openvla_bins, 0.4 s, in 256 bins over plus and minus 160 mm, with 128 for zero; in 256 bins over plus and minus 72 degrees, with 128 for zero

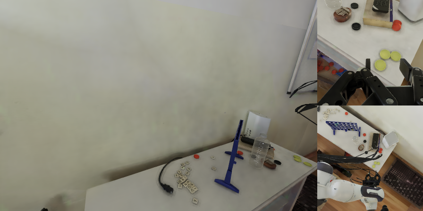R 890 253 666, -63 47 62, 53 -33 78, 55. Camera 539, 1 -95 -30

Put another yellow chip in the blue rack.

123 138 136 127 128 128 156
